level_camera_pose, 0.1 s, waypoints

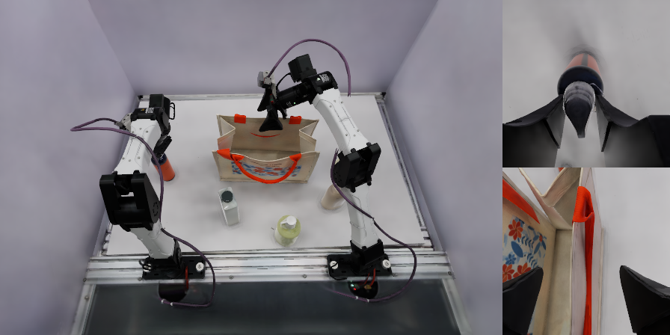R 30 709 598, -89 46 -6, -5 3 100, 86. L -330 801 515, -51 84 19, 37 1 93, 33. Camera 963, 0 87 50, 100 0 0
R508677400411546494495503600086 L418700379449584519537501593033

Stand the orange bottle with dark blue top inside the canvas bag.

R508677406412546508510502600085 L419692378450585519537501593000
